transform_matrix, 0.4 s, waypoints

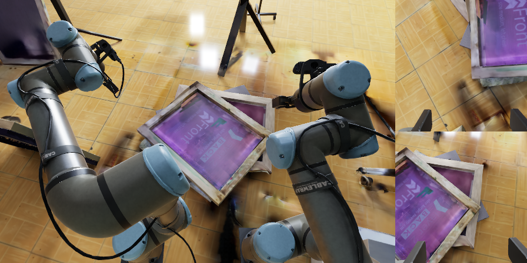R 380 -289 606, 49 -1 -87, 1 -100 1, 87. L 541 367 534, 31 -7 -95, -69 -70 -17, 87. Camera -110 -8 1224, 53 3 -85, 2 -100 -2
right matrix: 0.871 0.010 0.492 0.380 0.015 -1.000 -0.007 -0.289 0.492 0.013 -0.871 0.606; gripper: 0.087
left matrix: 0.654 -0.692 0.305 0.541 -0.711 -0.700 -0.066 0.367 0.259 -0.174 -0.950 0.534; gripper: 0.087

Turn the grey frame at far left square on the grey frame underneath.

left matrix: 0.189 -0.966 0.174 0.669 -0.977 -0.202 -0.064 0.369 0.097 -0.158 -0.983 0.415
